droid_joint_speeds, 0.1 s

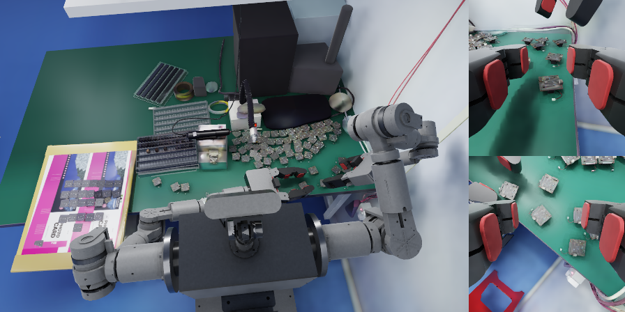R joints 30 96 22 108 -96 -83 45, 368 -462 110, 33 27 -90, 63 -78 -1, 106. L joints 46 103 11 -51 -37 -12 -14, 371 -337 60, 16 -96 -24, -99 -15 -5, 72. Camera -160 24 1284, 50 -3 -87, -10 -99 -2

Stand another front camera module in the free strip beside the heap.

[0.00, 0.00, 0.00, 0.00, 0.00, 0.00, 0.00, 0.00, -0.06, -0.10, -0.21, -0.41, 0.07, 0.34, 0.00, 0.00]
